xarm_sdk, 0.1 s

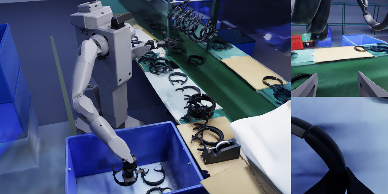R 568 -546 -237, -9 -4 -100, 75 -66 -4, 19. L 296 495 287, 78 63 6, 63 -78 0, 57. Camera 1239 -1330 1128, -47 68 -56, 83 56 0
right.set_servo_cartesian([568.4, -546.1, -237.0, -177.7, 4.8, 48.6])
right.set_gripper_position(179)
left.set_servo_cartesian([296.4, 494.6, 287.4, -0.8, -86.3, -140.3])
left.set_gripper_position(534)

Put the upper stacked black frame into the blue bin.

right.set_servo_cartesian([556.5, -542.9, -292.6, -176.8, 2.1, 47.8])
right.set_gripper_position(0)
left.set_servo_cartesian([296.2, 494.7, 287.3, -0.8, -86.3, -140.3])
left.set_gripper_position(543)
